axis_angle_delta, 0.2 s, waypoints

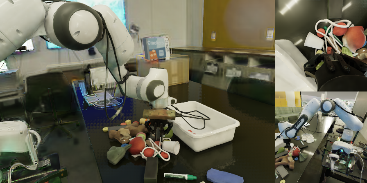R 640 252 41, -3 -1 -100, -83 56 2, 25. Camera 268 -431 528, 36 89 -30, 92 -39 -7

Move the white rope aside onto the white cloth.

position: 0.8 0.1 -1.2; rotation: 0.30 -0.79 0.54 1.8; gripper: 2.4
